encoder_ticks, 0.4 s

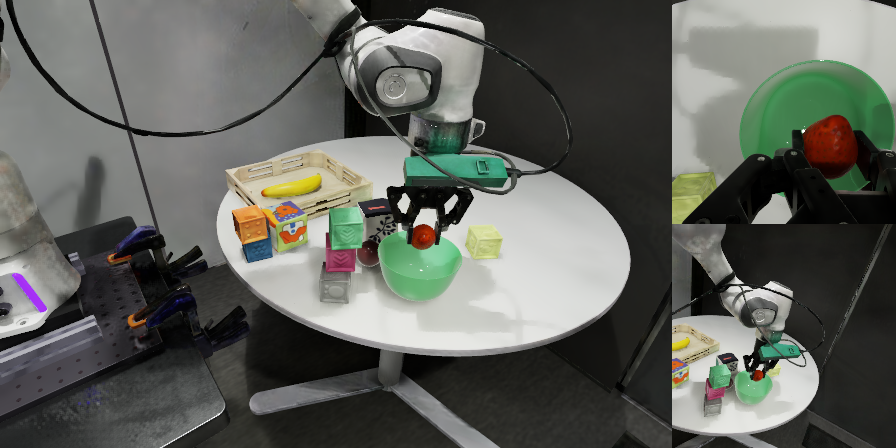R joints -26 34 0 -105 0 138 -79, 578 -290 130, 0 0 -100, -80 60 0, 44. Camera 119 -682 521, 49 69 -53, 82 -57 0
1747,2433,2043,854,2051,3616,1144,44

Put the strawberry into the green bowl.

1744,2509,2043,867,2051,3680,1140,3
